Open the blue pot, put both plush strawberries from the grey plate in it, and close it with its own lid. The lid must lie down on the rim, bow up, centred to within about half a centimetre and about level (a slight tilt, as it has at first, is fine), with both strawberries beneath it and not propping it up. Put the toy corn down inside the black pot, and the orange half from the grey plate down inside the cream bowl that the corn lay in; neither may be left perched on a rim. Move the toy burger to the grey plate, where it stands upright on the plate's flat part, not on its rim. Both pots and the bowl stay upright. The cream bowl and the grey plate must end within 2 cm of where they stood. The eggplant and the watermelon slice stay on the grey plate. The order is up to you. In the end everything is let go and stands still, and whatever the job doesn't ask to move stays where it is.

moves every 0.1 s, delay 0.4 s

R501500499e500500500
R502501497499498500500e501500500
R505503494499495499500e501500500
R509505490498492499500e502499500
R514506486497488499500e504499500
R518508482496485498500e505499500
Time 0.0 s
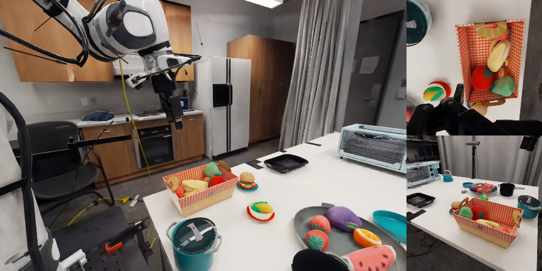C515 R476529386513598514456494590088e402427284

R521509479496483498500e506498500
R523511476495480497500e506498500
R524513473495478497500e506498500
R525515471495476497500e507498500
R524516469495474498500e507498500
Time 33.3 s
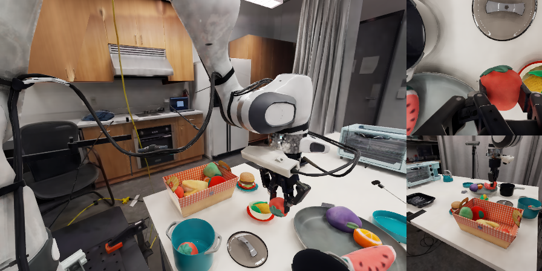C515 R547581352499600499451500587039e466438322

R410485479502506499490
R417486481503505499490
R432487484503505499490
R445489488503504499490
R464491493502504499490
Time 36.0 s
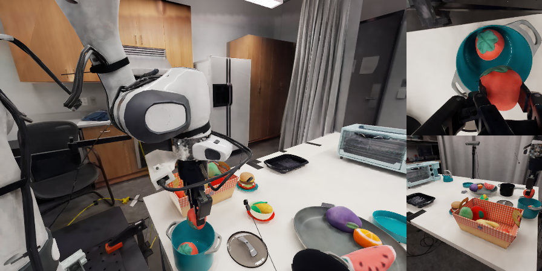C515 R493580341501600501460499592039e436423301

R508521501
R504515499
R503511498
R503507499
R504505500
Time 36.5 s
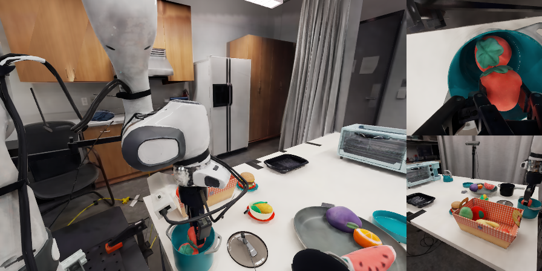C515 R492593341501600501460500592039e450429316

R504505500
R503505500
R502504500
R501503500
hold
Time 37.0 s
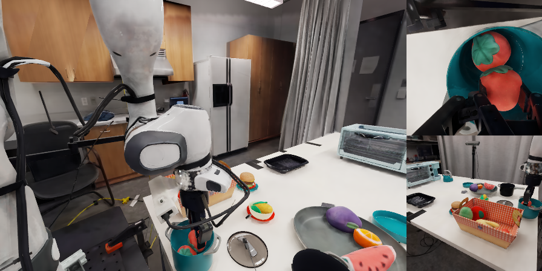C515 R493596341501600500459500591039e453430318

hold
hold
hold
hold
hold
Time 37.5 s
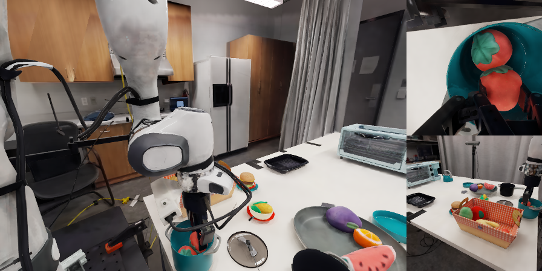C515 R493597341500600500459500591039e455431319

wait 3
R500498500500501500514
R499498500500501500512
R499498500500501500512
R499498500500501500507
R499484500
R499470500
R503452501500499501500
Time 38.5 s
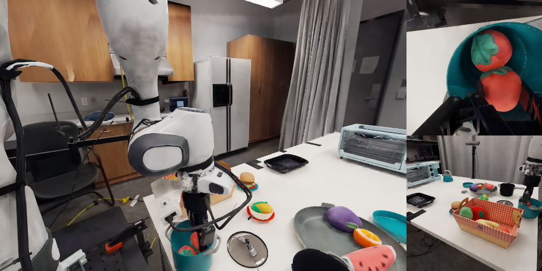C515 R493597341500600500459500591048e454431319

R505438503500498501500
R508448503501484501500
R511462501501470501500
R516482501500459501500
R522496500498453501500
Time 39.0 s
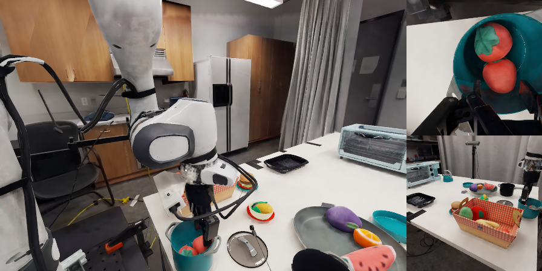C515 R496590341500600499458501591051e449428315

R529504501497451501500
R535508502497450501500
R538510503496449501500
R540512503496449501500
R540512503496449501500
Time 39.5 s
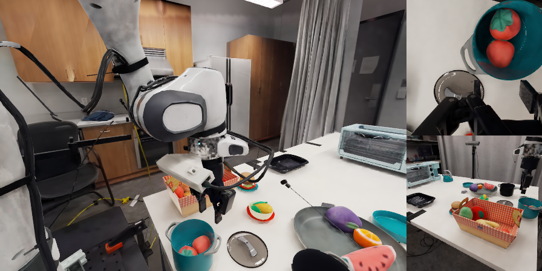C515 R502578342502600502425500566051e440424303

R541512503496449501500
R539512502496453501500
R536512503496456502500
R529511503497464502500
R523510503497471502500
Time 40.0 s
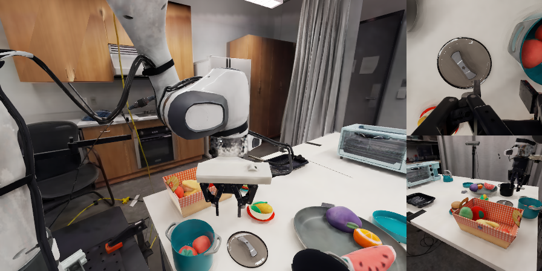C515 R515579344502600502400502508051e446426310

R515509502498482502500
R509507501498489502500
R505506500499494502500
R503505500499497502500
R502505500499498502500
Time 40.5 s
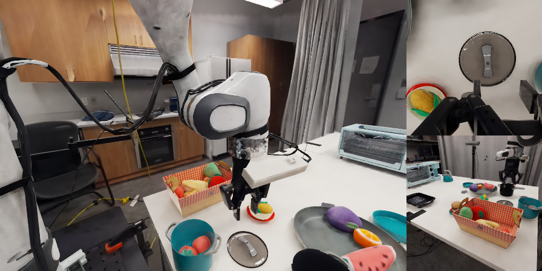C515 R525580345502600501408503461051e452429315

R502505500
R502504500
R502503500
R502502500
hold
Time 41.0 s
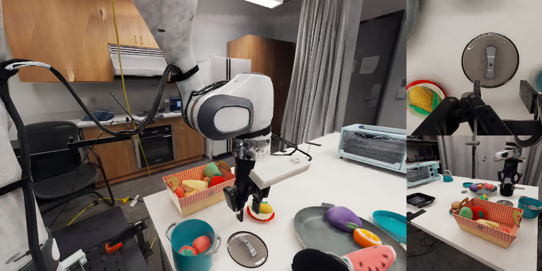C515 R526581345502600501411502455051e454430316

hold
hold
hold
hold
hold
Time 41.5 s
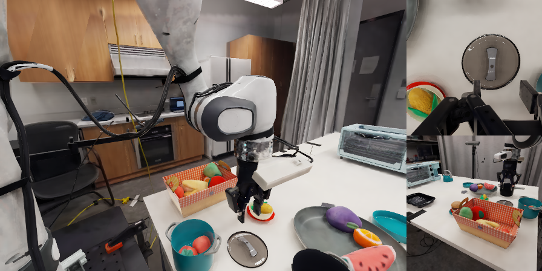C515 R527582345501600500411500454051e455431317

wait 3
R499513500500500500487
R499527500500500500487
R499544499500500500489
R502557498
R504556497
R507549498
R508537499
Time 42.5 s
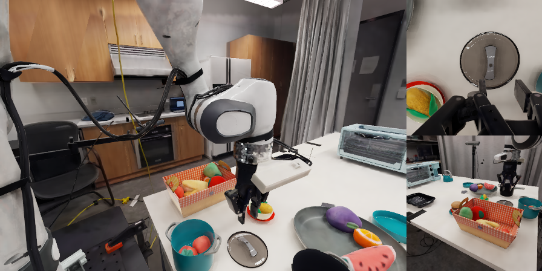C515 R526585345499600501411500455039e457432319

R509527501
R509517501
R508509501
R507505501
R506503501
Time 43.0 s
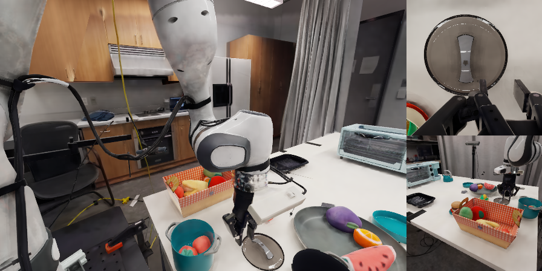C515 R525601344498600500411498455038e468440325

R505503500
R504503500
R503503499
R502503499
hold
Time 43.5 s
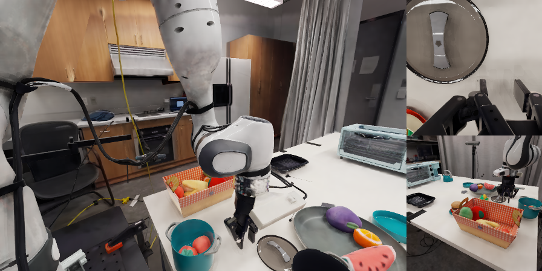C515 R526604345498600500411498455038e470443327

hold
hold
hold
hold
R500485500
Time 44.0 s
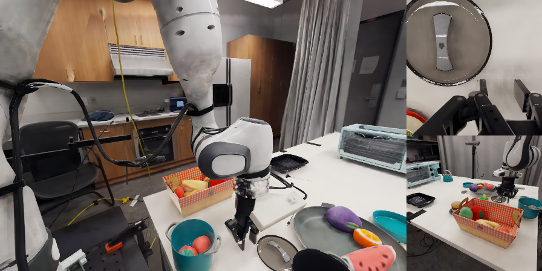C515 R527605344500600500411500455038e471443327

R500472500
R511456498
R519444494
R538455490499502501500
R552472486499504502500
R546503487498504502500
R535529487497502503500
R519542491497500503500
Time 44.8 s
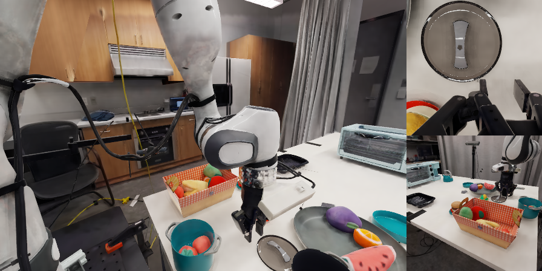C515 R533596344502600501411502454038e468440325

R507544497497499503500
R504535501
R503525503
R503513503
R503505502
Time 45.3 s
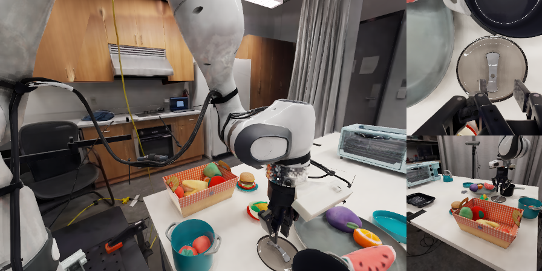C515 R546596340501600501410501457038e473443323

R503501501
R502499501
hold
hold
hold
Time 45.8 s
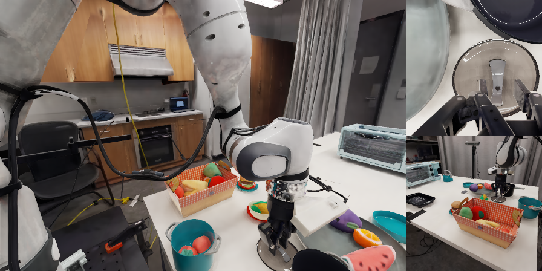C515 R547605340500600499410500456038e478449326

hold
R499500499500500500462
R499500499500500500462
R499500499500500500465
R499500499500500500474
R499499500500500500483
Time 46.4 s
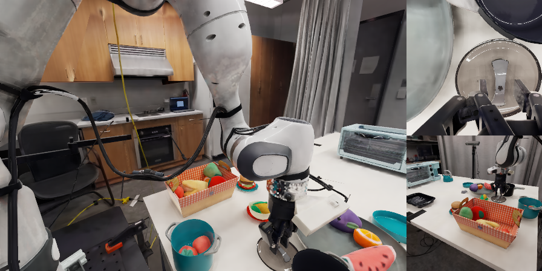C515 R547604341501600500410500456037e478449326

R499499500500500500488
R498485502500500500488
R497471503500500500488
R488450505
R477431506
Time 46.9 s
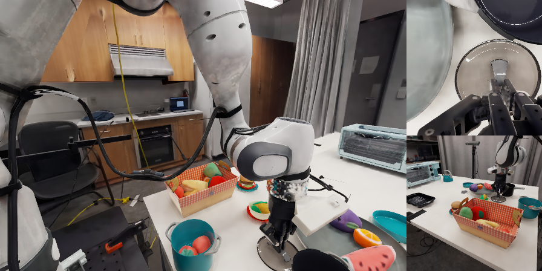C515 R547604341501600500410500456012e477448325

R453427502
R433430499
R413447493
R401463489
R396475486
R397481486
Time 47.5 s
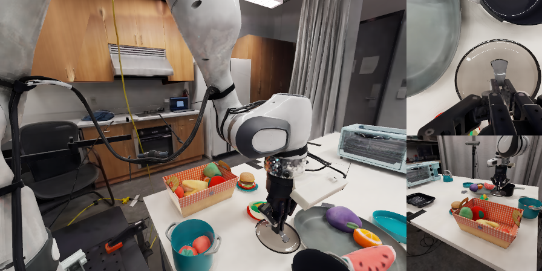C515 R545589344502600500411502455012e468440322

R406484487
R414484489502502499490
R431485492502502498490
R444486496502502498490
R464489499502502498490
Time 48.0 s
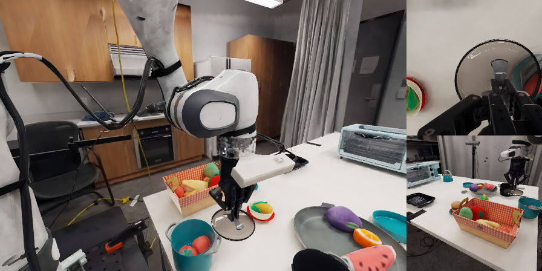C515 R513579341499600498411498455012e447426309

R479492500502502498490
R490494500501502498490
R494496500
R496498500
R496498500
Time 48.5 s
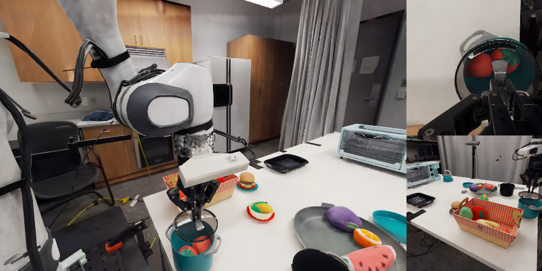C515 R491576339499600499411499455012e432423297

R497498501
R498498501
R498499501
R499499501
hold
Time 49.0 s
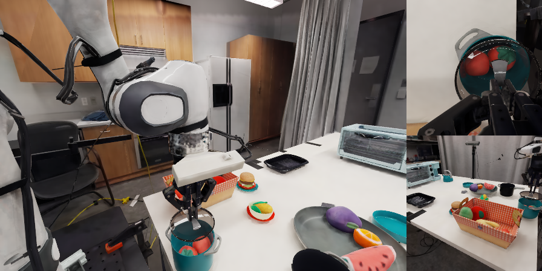C515 R490575339500600499410500456012e429422295

hold
hold
hold
R501508499
R501514498
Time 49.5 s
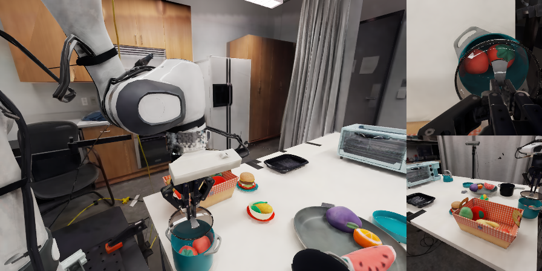C515 R489575339501600500410500457012e428422294

R501519498
R501518497
R502517497
R502516498
R503515499
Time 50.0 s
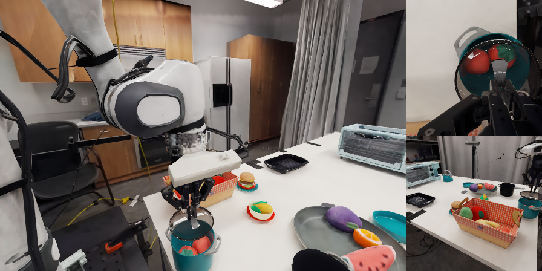C515 R489576339501600501410501457012e429422294

R503513499
R503513499
R503513499
R504512500
R504510500
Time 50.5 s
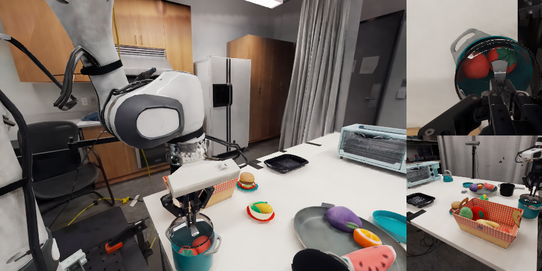C515 R489580338501600500410501457012e434423298

R504507500
R505505500
R505504500
R505504500
R503503500
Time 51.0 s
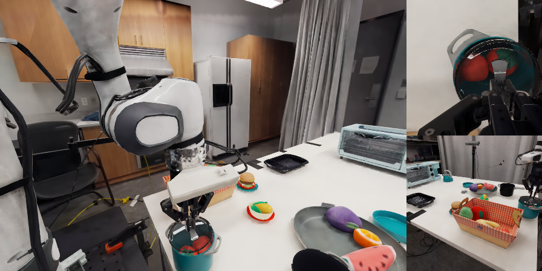C515 R488583338501600500409501458012e437423302

R502502500
hold
hold
hold
hold
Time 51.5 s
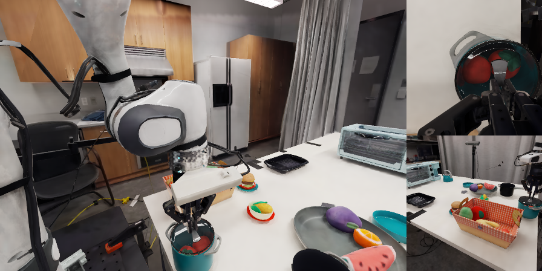C515 R490584338501600500410500457012e439424303

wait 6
R499499500501500500540
R499499500501500500540
R498499500500500500540
R498499499500500500536
R498485499500500500528
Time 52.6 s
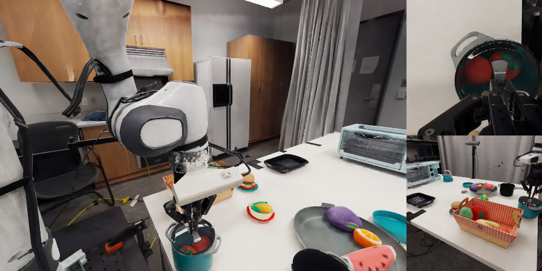C515 R490584338500600499410500457012e439424304

R498471499500500500519
R498462498500501500510
R499457496
R499467495
R497479494
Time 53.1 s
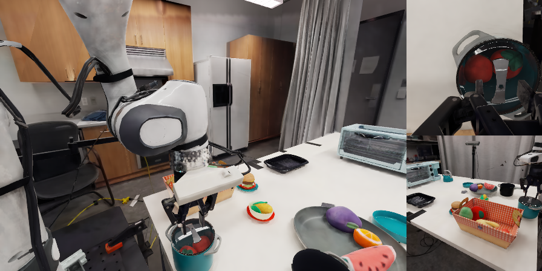C515 R490583339501600500410501456050e438424302

R496491493
R497498492497501501500
R498501492497501501500
R500501492496501501500
R501500494497502500500
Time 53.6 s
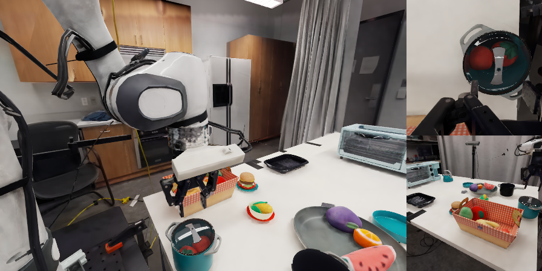C515 R490572340501600503410502456057e427423291

R502500497
hold
hold
hold
hold
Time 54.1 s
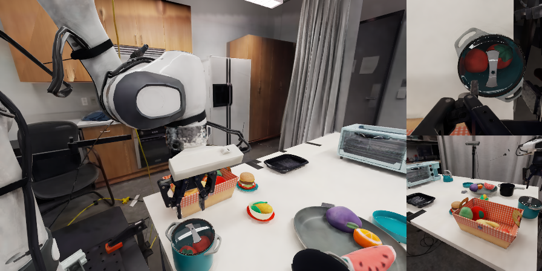C515 R489572338500600500410501457057e425423289

hold
hold
hold
hold
hold
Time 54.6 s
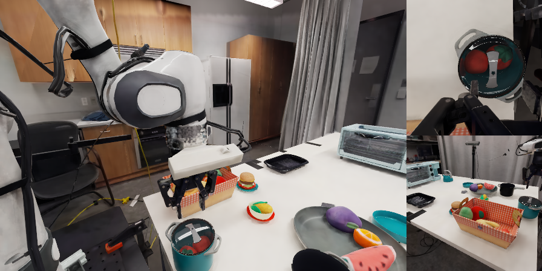C515 R489572338501600500410501457057e425423290

R512502507499498501500
R523503514499497502500
R541505526498494503500
R554508535498492505500
R566512542497490506500
R573516545496490507500
R577519546496489507500
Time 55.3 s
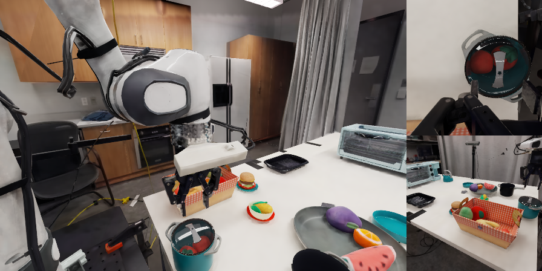C515 R493571340501600499410501456057e428423292

R579520547496489506500
R580520547496489506500
R579519548496489506500
R574517547497489506500
R569516545498490505500
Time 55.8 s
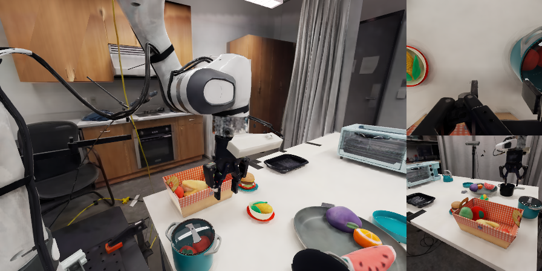C515 R516571354496600497415495448057e445426310

R557515537499492505500
R547513531500493504500
R531510522501495503500
R518507515501497503500
R508504510502498502500
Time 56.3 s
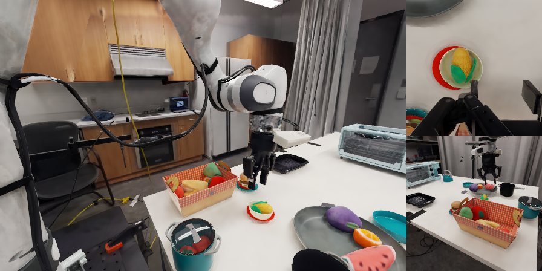C515 R541574368491599490422487439057e462438329

R503502508502498502500
R501501507503498502500
R501501506503498502500
R501501504502499501500
R501502502
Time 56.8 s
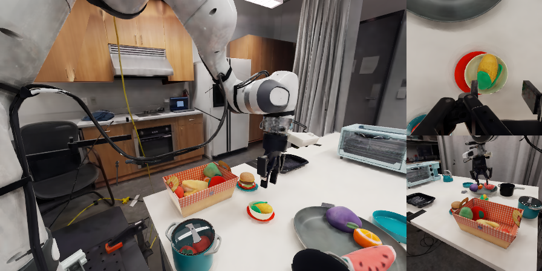C515 R551577373489599487424484437057e469447335

R500502501
hold
hold
hold
hold
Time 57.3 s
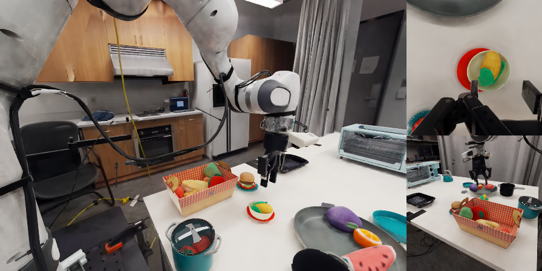C515 R551577375488599489425484435057e470447335

hold
R499513498500499500500
R497527497
R495543495501498499500
R495554494501497499500
R495551493
R496543494
R498530496
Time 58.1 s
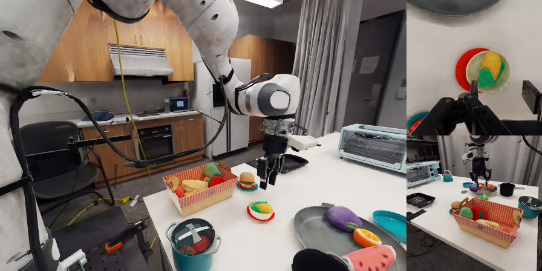C515 R550580375487599489426483435057e471449336

R499520498
R500510499
R500504500
hold
hold
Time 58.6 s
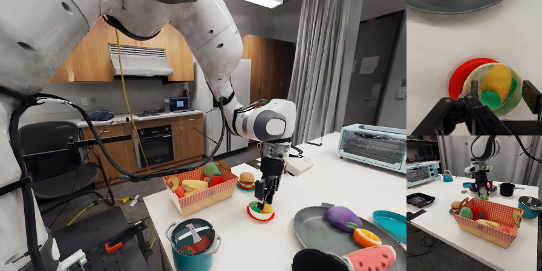C515 R549597372487598488428482433057e476456339

hold
R501500500501500498460
R500500499501500498460
R498500499501500499460
R497499499500500500460
R497498499500500500464
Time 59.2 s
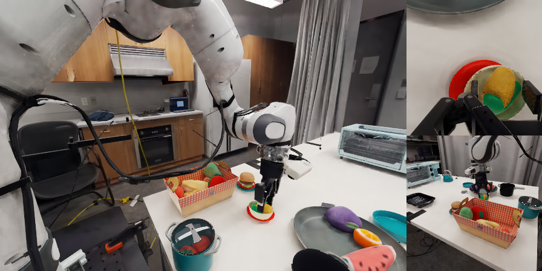C515 R549599373488599489428483433056e476457340

R497498499500500500469
R498485499500500500469
R498472499500500500469
R499450499
R498434497
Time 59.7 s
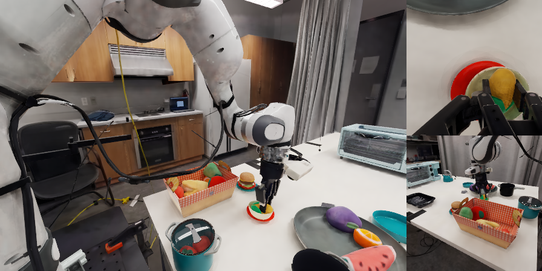C515 R549599373489599489427485433031e476456339

R500432475499500500490
R502437454500500499490
R504458430500500498490
R504476416501500497490
R505489411501500496490
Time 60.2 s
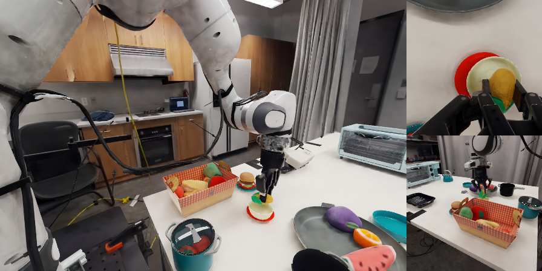C515 R550588374490599492427487433031e473450336

R506494412502500495490
R507495415502499495490
R508493418503499495490
R508492426503499495490
R508492434503499495490
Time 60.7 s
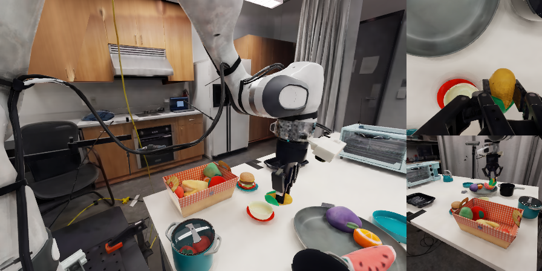C515 R553575349493600495426492433031e467439323

R506493449503500496490
R506494461503500497490
R504495479
R504496491
R503496499
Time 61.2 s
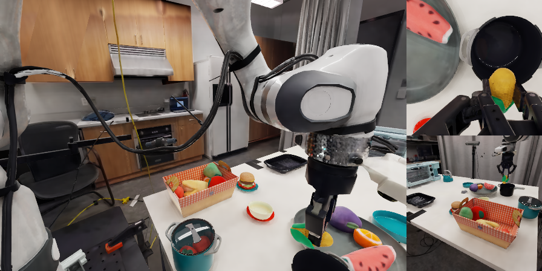C515 R556574319499600499426498433031e466435312

R503497501
R503497501
R503497501
R503497501
R503497501
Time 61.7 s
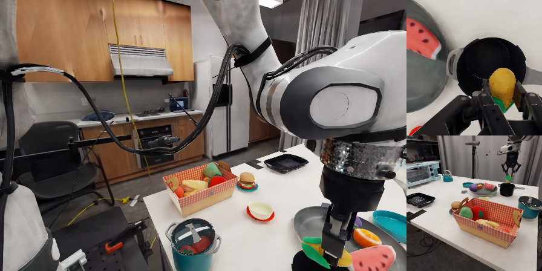C515 R556574311501600501426501433031e465434308

R502498500
R502499499
hold
hold
hold
hold
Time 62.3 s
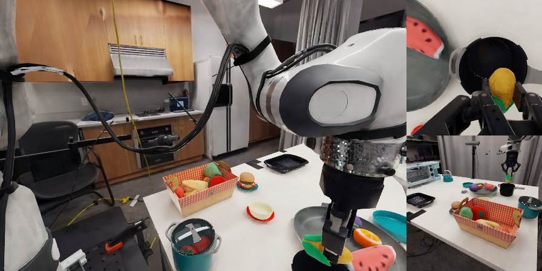C515 R556573312501600501426502433031e465433308

hold
R501516500
R501531500
R501550500499500501490
R502565500
R503563501
R504556500
